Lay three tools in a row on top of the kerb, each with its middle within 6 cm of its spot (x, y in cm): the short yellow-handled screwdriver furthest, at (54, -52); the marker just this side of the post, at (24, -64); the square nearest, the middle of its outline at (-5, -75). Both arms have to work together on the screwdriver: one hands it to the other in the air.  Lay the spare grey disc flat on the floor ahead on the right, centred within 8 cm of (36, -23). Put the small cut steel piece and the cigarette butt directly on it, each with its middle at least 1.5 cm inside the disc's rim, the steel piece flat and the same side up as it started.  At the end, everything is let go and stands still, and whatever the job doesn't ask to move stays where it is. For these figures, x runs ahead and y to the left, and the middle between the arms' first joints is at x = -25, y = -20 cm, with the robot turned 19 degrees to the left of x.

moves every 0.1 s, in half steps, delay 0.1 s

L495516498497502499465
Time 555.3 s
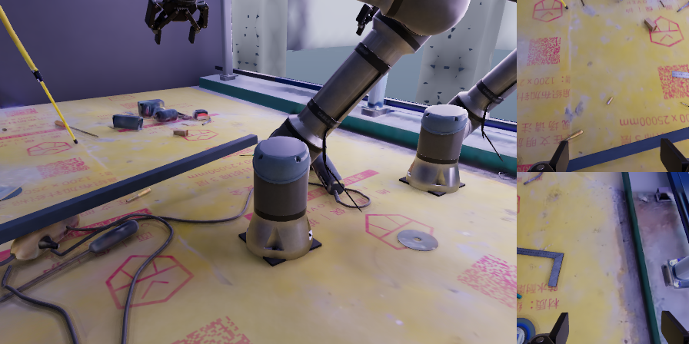C523 R596520606475588540584499554087 L448521506472588539583502556087

L489532497495504496465
L475570493490508494465
L465604490485510490490
L454642487481514486479
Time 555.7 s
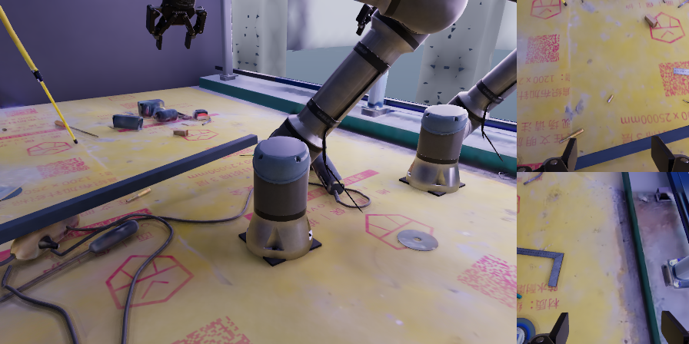C523 R596520606475588540584499554087 L446524505473589538584502555066

L443672484475518484494
L437692482471520482500
L434704480470522483500
L431712479469524481500
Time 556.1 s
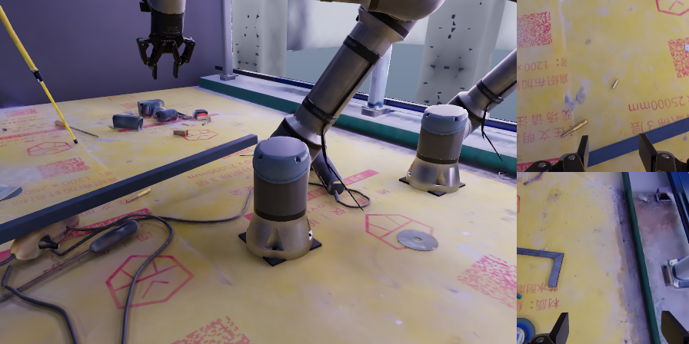C523 R596520606475588540584499554087 L441540504480593532587502550052

L431714479468524484500
L431714479468524484500
L433714478468524484500
L435702479469522485500
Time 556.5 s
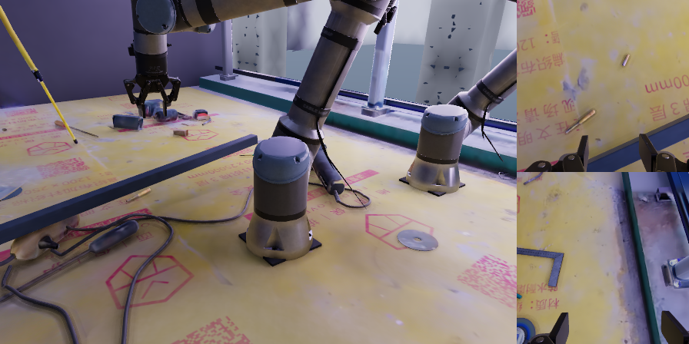C523 R596520605475588540584499554087 L432565501489597521591501541052

L441692480470520487500
L449666483474518490500
L455644486476516490500
L466612489483512494500
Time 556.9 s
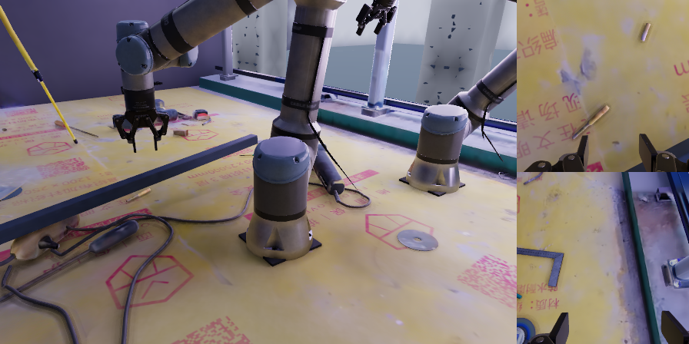C523 R596520605475588540584499554087 L423591499497600507595501532052

L475586491485510494500
L483556494491506496500
L491534496495504498500
L495518498
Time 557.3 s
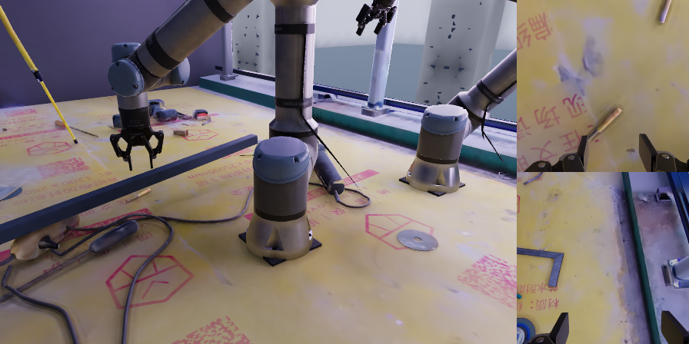C523 R596521605475588540584499554087 L420603497500600501596500528052

L497508499
L498504501
hold
hold
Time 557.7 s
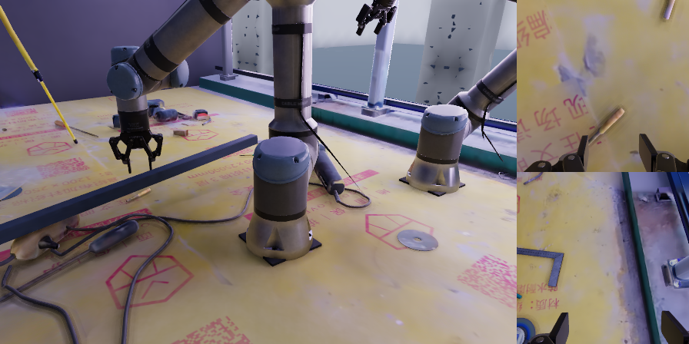C523 R596521605475588540584499554087 L419604497500600500596500527052

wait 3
L502514499
L502530499
L502556499500502500500
L502576499
L502580499
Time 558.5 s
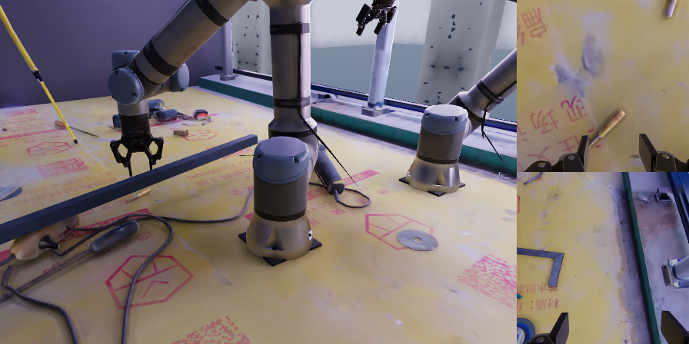C523 R596521605475588540584499554087 L419607497500600500596500527052

L502578499
L502564499
L502552499
L502534499
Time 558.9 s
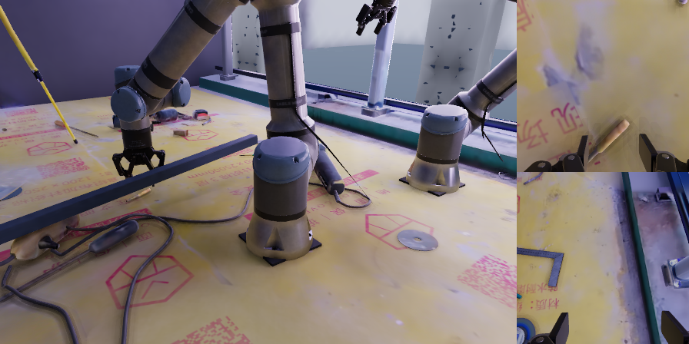C523 R596521605475588540584499554087 L420617497500600500597500526052

L500522500
L500512500
L500506500
L500502500500500500460
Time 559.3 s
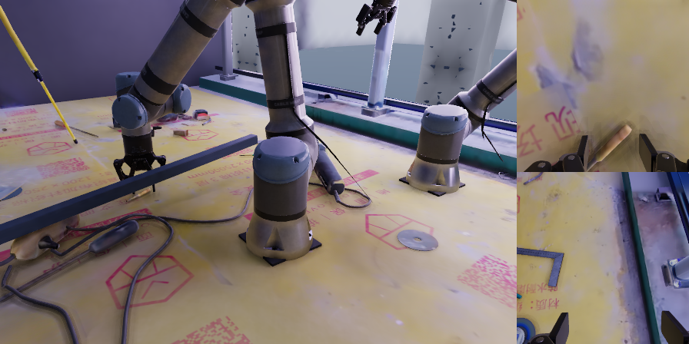C523 R596521605475588540584499554087 L420620497500600500597500526052

L500498500500500500460
L500498500500500500460
hold
L500498500500500500461
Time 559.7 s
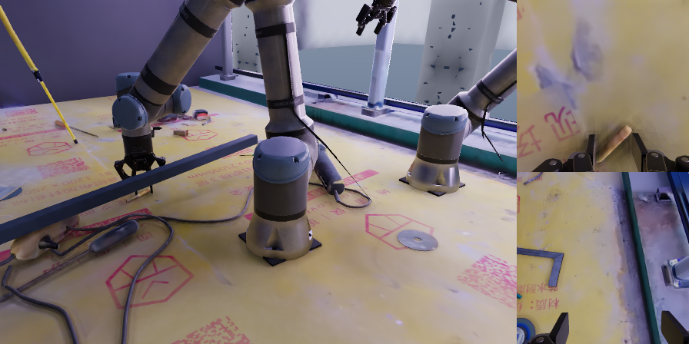C523 R596521605475588540584499554087 L420621497500600500597500526039

L500498500500500500476
L498498501500500500487
L498498501500500500487
L498498501500500500491
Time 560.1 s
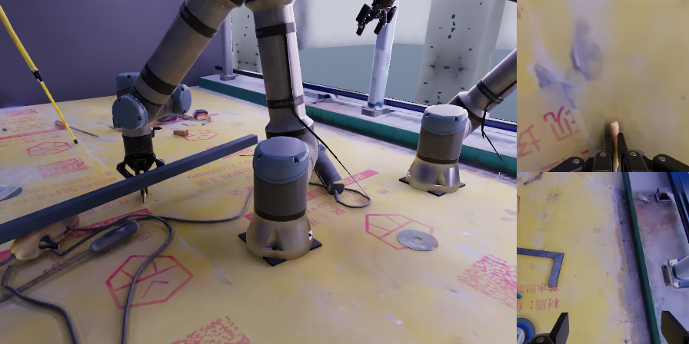C523 R596521605475588540584499554087 L420621497500600500597500526009

L498498501500500500491
L498500501500500500491
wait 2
R486510499495500503460 L499484503
R471518498491500505460 L500466504
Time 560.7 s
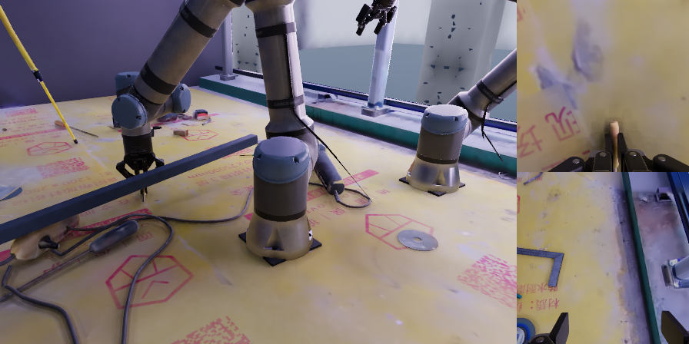C523 R596521605475588540584499554087 L420620497500600500597500526009

R441540497481500511460 L497446531
R415558495474500515490 L494430558501500497491
R381580493463498521461 L519430588504498491491
R355596492455496525476 L545436610505494484491
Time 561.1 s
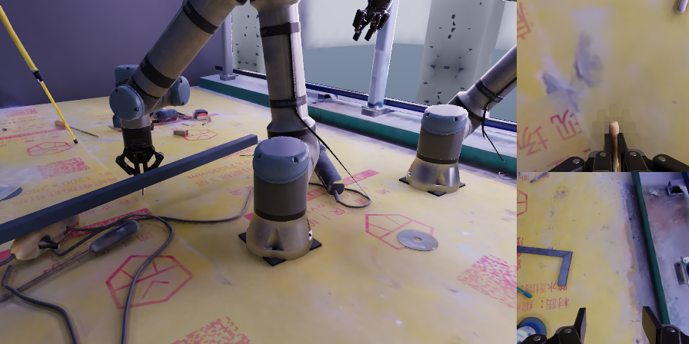C523 R590524605472590534584506554052 L419615501500600500597500526009

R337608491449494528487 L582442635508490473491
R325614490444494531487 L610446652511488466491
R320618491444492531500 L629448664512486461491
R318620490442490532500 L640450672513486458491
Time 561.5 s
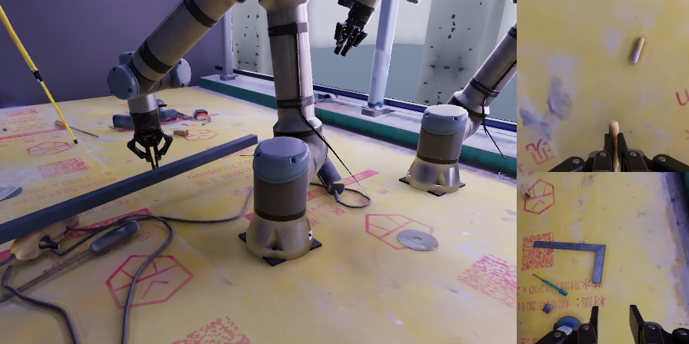C523 R571537604461591515581526553033 L427607516510599503595490529007

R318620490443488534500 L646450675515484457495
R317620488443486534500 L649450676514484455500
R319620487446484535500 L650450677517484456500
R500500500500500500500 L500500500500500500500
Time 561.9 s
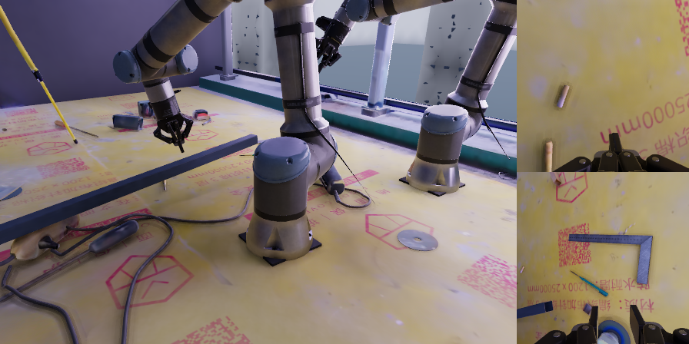C523 R551549603450586495574546548034 L442602534524597510591474533000

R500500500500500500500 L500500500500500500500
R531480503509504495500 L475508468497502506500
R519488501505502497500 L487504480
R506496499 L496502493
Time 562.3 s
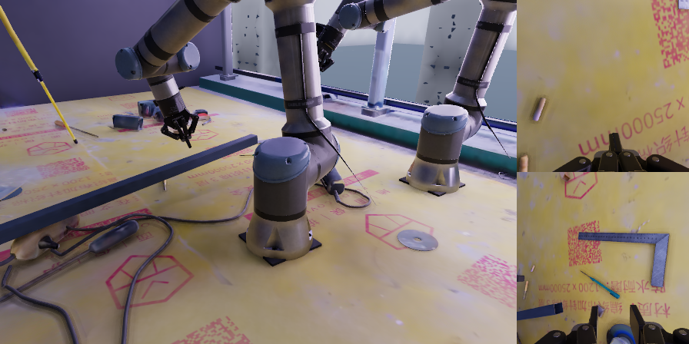C523 R545553603447584488572552546034 L446600540529595512589469534000

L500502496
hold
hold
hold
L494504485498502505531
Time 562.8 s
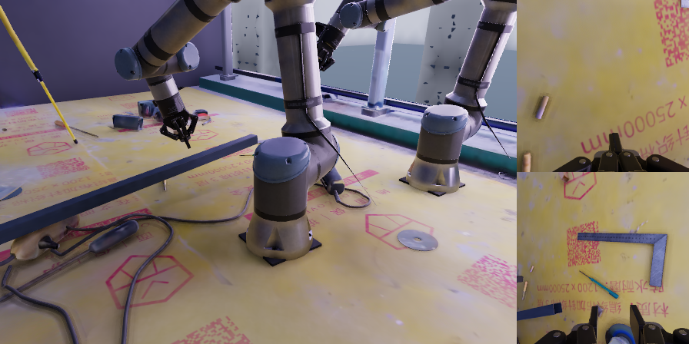C523 R546553603447584489572552547034 L446600540529595512589469534000

L484506472496504509531
L465514442493510520531
L449520416491514528531
L434524395487518535518
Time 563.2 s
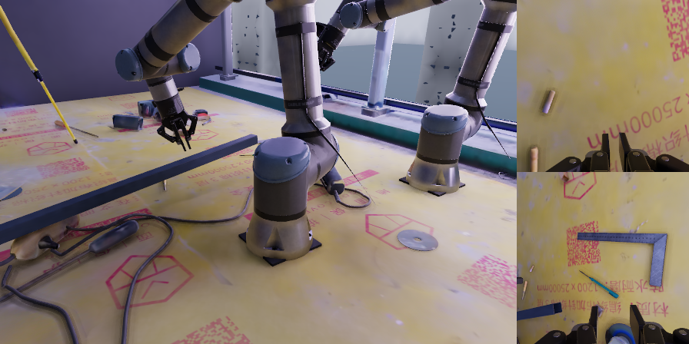C523 R546553603447584489572552546034 L444601536525596510590473533021

L426526381488520539500
L428526384488518536500
L435522392490516535500
L448518415492512527500
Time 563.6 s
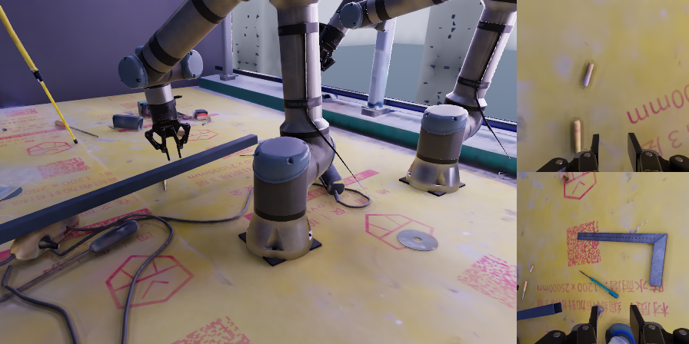C523 R546553603447584489572552546034 L436605523511599504596488527031

L460514433494510522500
L474508457494506515500
L484504475496504509500
L490502487498502505500
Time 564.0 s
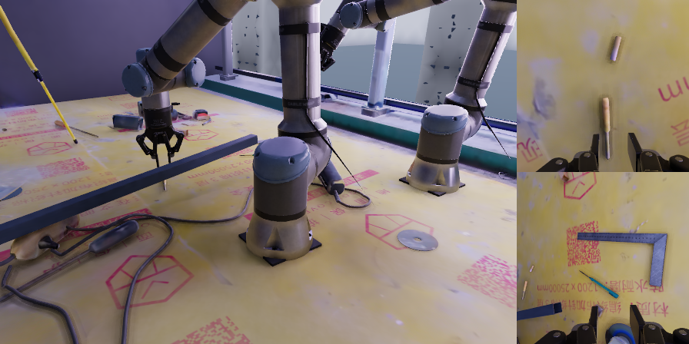C523 R546553603447584489572552546034 L431607514502600500597498523031

L494500494
hold
hold
hold
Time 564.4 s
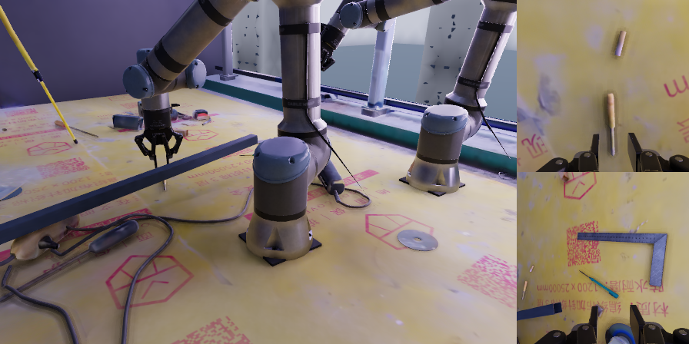C523 R546553603447584489572552546034 L430607513500600500597500522031

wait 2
L499512510
L498524517500496500500
L497546527
L495564532500492500500
L497570527500494500500
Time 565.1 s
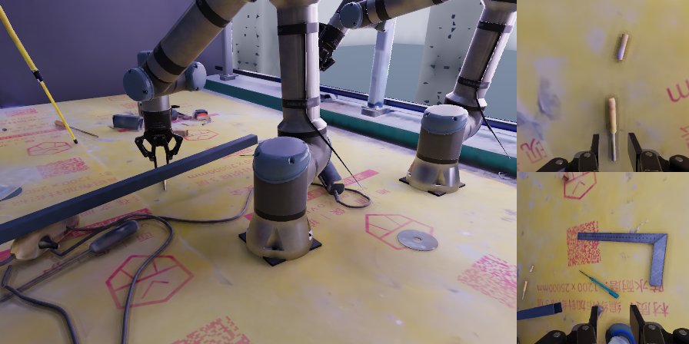C523 R546553603447584489572552547034 L430609515500600500597500523031

L499570519
L501560511
L501550506
L501534502
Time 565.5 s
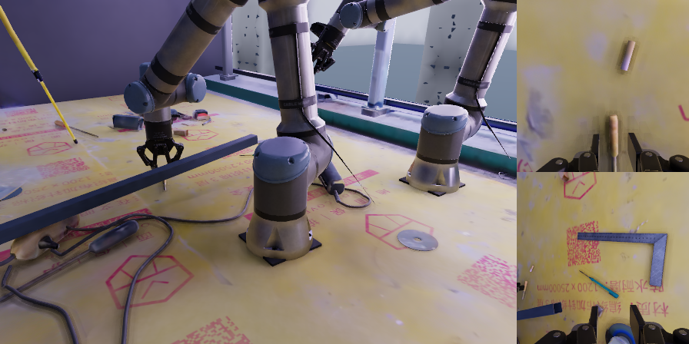C523 R546553603447584489572552547034 L429617517499600500597501525031

L501522502
L503514501
L503510501
L503506501499500498468
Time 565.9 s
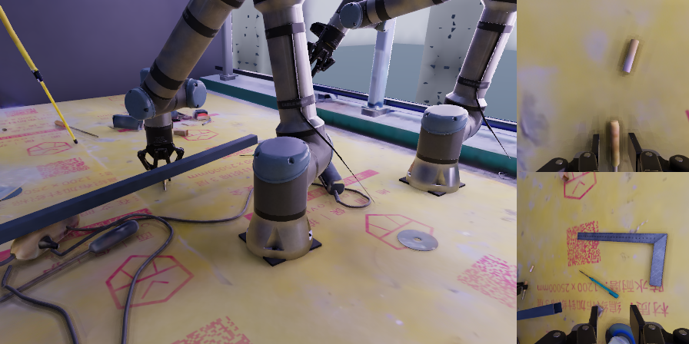C523 R546553603447584489572552547034 L429620517499600500597501525031

L502502499499500498468
L502500499499500498468
hold
L500500500500500500482
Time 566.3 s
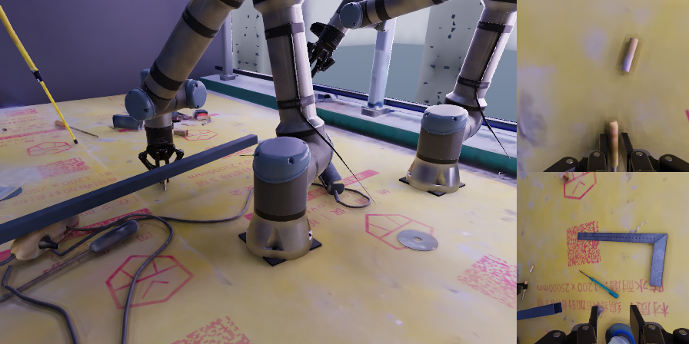C523 R546553603447584489572552547034 L429620517500600500597500525018

L498500501500500500491
L498500501500500500491
R488508500497498502500 L499484503502500499491
R477516499493498504500 L500466504
R450534496484494509500 L514440517502498495491
R426548495478492514500 L525418532502496492491
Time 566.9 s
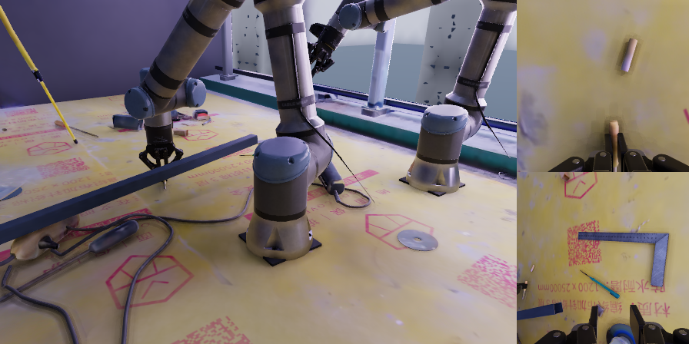C523 R544554603446583488571553546034 L429619517500600500597500525009

R399566492470490519500 L553416566505494481491
R379580492464488525500 L579420596508490473491
R373584491464486525500 L604430625510488465491
R373584491464486525500 L620436644514486460491
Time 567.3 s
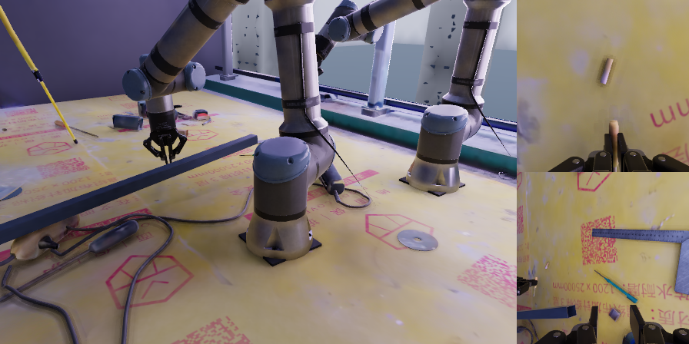C523 R533561602441577476565563542034 L435610524507600502596493528009

R388576492467486523500 L631440656515484457491
R401566491472488520500 L637444662516484454491
R423552493479490516500 L639446665518484454491
R442540494484492512500 L639446665517484452491
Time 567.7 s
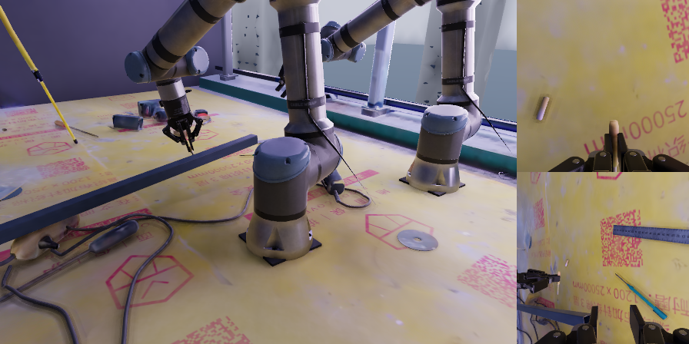C523 R521570601436568464557573537034 L447603540521597508592477532009

R461526496489496509500 L639446667518484454491
R477516497493498504500 L638446668518484454491
R487508498 L638446668519482453491
R495504498 L638446668520482454491
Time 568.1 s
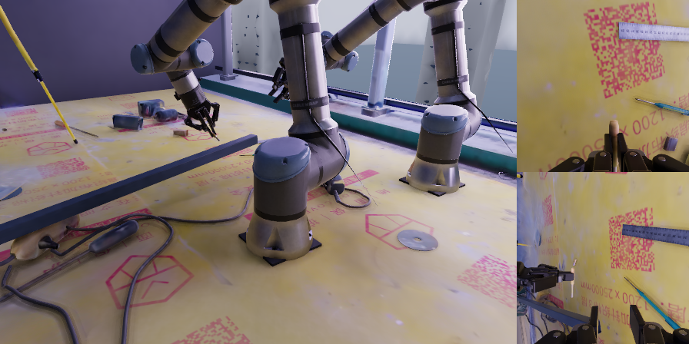C523 R514574601434562458553578534034 L464596560539591517583458535009

R497502499 L637446666520482454491
L637446666523484455491
L628448655522486458491
L621452646521486460491
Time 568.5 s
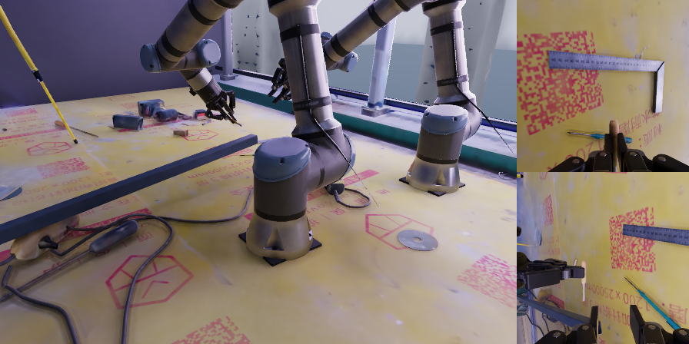C523 R514575601434562457552579533034 L482589583555578530569438537009

L604458625518488467491
L590464608516490471491
L569472583512492477491
L554480564509494483491
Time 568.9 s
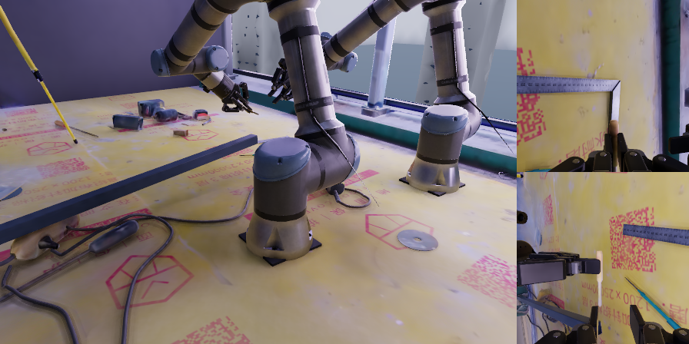C523 R514575601434562457552579533034 L495584599563567539557426534009

L535488542506496490491
L521494525503498494491
L512496514
L507498508
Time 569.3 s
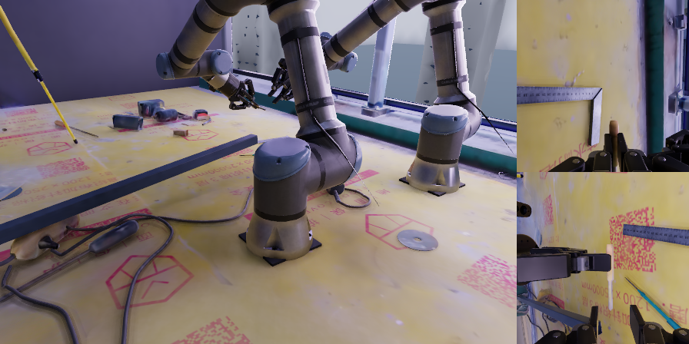C523 R514575601434562457552579533034 L500582605566562542553422533009

L504500503
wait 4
R490508494
R480516488
R467528482
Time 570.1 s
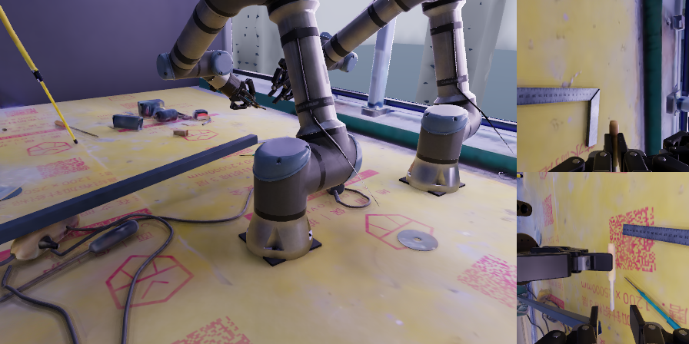C523 R513575600434562457552579533034 L500582605566562542552421533009

R457542476
R460542477
R462540478
R469532481
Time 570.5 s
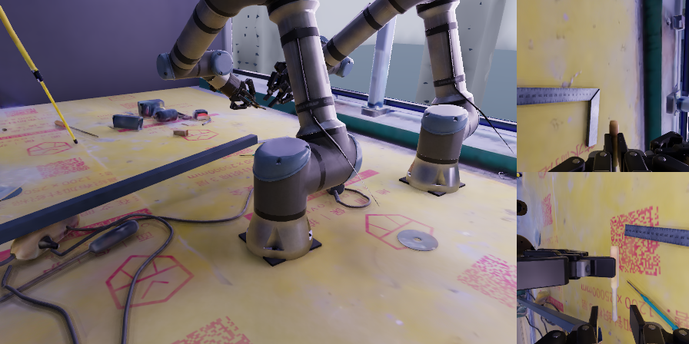C523 R509578598434562458552579533034 L500582605566562542552421533009

R474528482
R482520487499500503466
R489514492499500503466
R494510494500500500466
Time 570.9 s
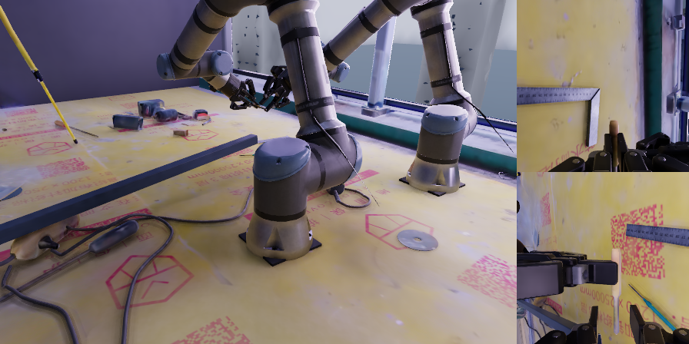C523 R506581596434562458552579533034 L500582605566562542552421533009

R498506497
R498504497500500500481
R498500497500500500493
R498500497500500500493
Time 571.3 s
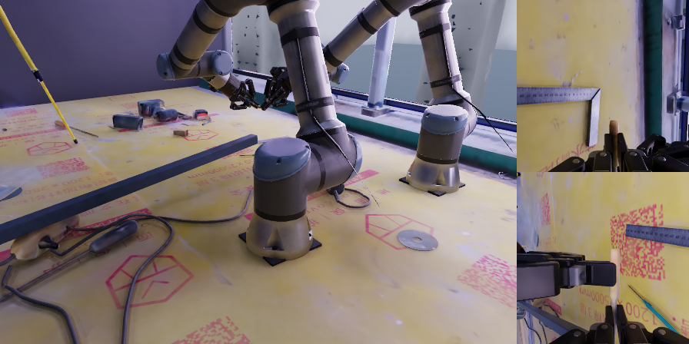C523 R505582596434562458552579533007 L500582605566562542552421533009

R499500498498500501493 L501498502500500500540
L501498502500500500540
R510502510501498497493 L490488494500500500540
R523502521503498494493 L478478485500500500540
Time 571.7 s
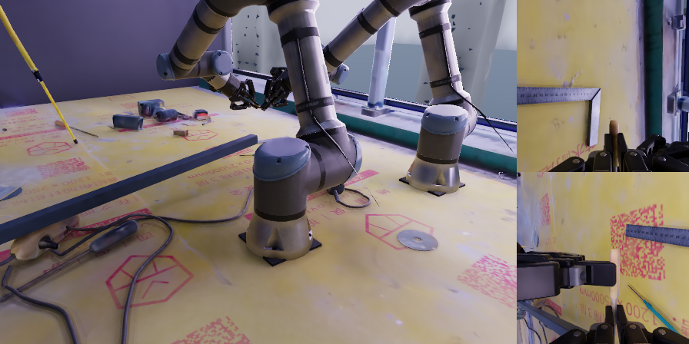C523 R505582596434562458552579533007 L500582605566562542552421533009

R550508552508498486493 L456462458500496500540
R574508578513498482493 L435448433499492503540
R604510607517498477493 L424456389498484505539
R624512628520498470493 L421468351495476507539
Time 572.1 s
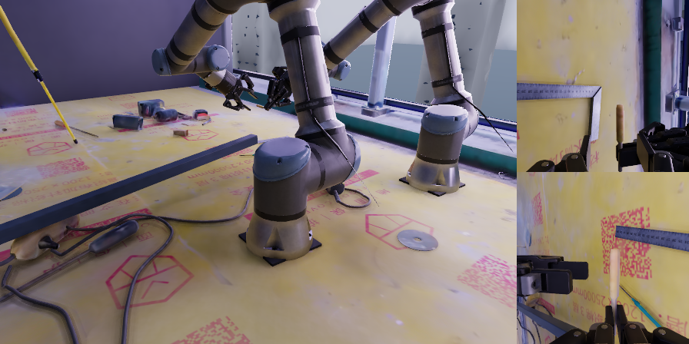C523 R510583601437566459555575535007 L496578601566562543552422534053

R642512643521496468493 L425484322493470508530
R651512651524496466493 L431496303491464509516
R659512656523496464493 L435504294491462509500
R661512657525496463493 L436510288490460510500
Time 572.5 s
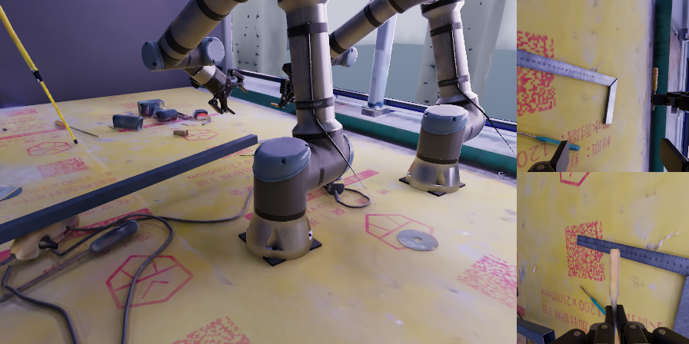C523 R525585617446576464564564542007 L486575581558565549550424542087

R662514659525496463493 L437512285490460510500
R662516659525496463493 L437514285490460510500
R662516659525496463493 L439514284490458510500
R663516661525496463493 L440516286489458509500
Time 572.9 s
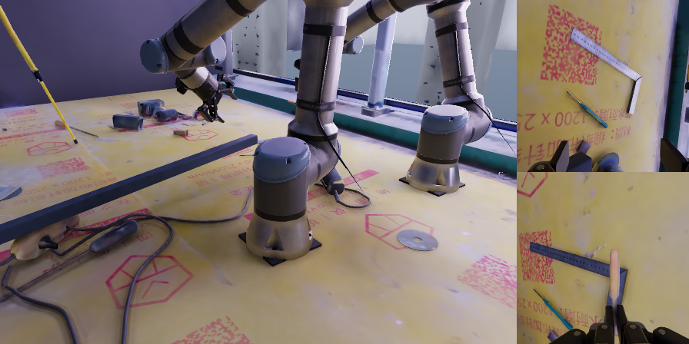C523 R544587636459587472572549550007 L478576555547570555545428553087

R663516661525496463492 L440516286489458509500
R663516661525496463493 L440516286488458507500
R663516661525496463492 L440516286488460507500
R662516662525496463492 L442514285488460507500
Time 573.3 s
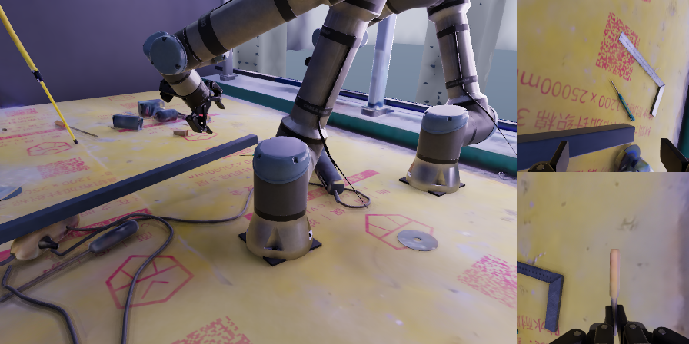C523 R563589656473595482577532555007 L470578529534574558537433564087

R657516657525496463492 L442514285487460505500
R653514650523498464493 L442514285487458505500
R637514634521498468493 L442514285486458503500
R623514621518498471493 L442514285486458503500
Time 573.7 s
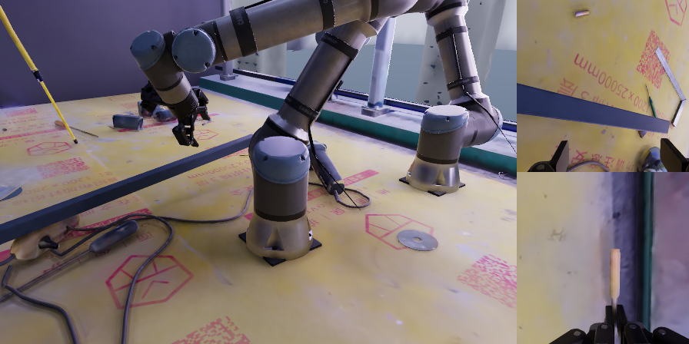C523 R582591675488599492580514559007 L462580503522578559528437573087

R595532591513498479492 L442512285486458503500
R570550568512498484493 L442512285486460503500
R547560543507498492492 L443512284486460503500
R528564526504500495492 L441510283485460502500
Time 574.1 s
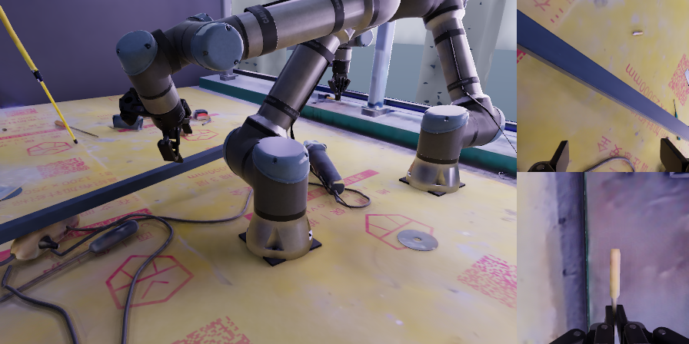C523 R594594687498600498580503560007 L454582477510582557515442580087

R517558514 L448510280485458502500
R510550506 L455510277487458501500
R506536503 L474512274486456499500
R505524502 L489512272486456499500
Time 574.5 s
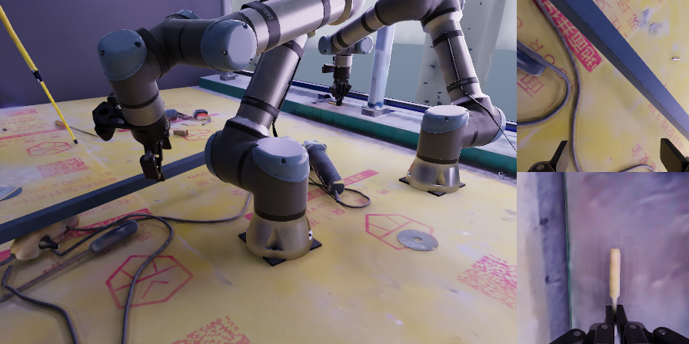C523 R596601689499600500580501560007 L448583451500585553501447585087

R504514500499500498518 L514512272485456497500
R504508500499500498518 L534512275485456497500
R504506500499500498518 L559512281485458497500
R504504500500500500518 L578512287485458497500
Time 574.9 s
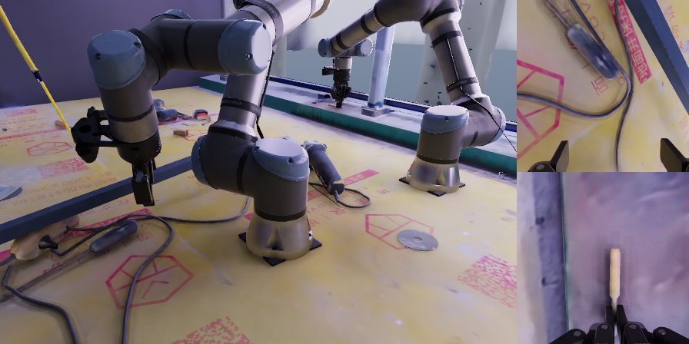C523 R596603689499600500580501560007 L447584427493588548487452587087

R504502500500500500508 L600512297485458497500
L618512306484456495500
L638510322485456494500
L654510333484456493500
